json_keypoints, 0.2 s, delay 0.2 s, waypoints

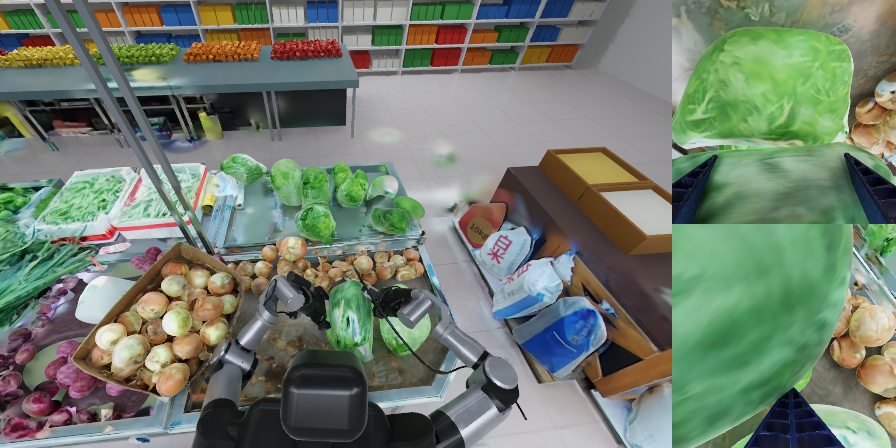R 504 -179 251, 50 46 -73, 85 -44 30, 0. L 459 -14 227, 17 -46 -87, 98 17 10, 103. Camera -65 -49 1292, 69 2 -72, 2 -100 0
{"right": {"points": [444.4, -234.7, 338.7, 495.9, -174.9, 247.8, 512.8, -183.7, 253.8]}, "left": {"points": [438.8, 41.9, 331.2, 519.8, -2.9, 233.1, 398.8, -24.1, 220.6]}}

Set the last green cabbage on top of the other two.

{"right": {"points": [446.3, -286.7, 336.3, 495.9, -221.0, 248.5, 513.2, -229.1, 254.5]}, "left": {"points": [447.4, -24.5, 346.6, 529.3, -80.9, 255.5, 408.0, -97.7, 240.3]}}
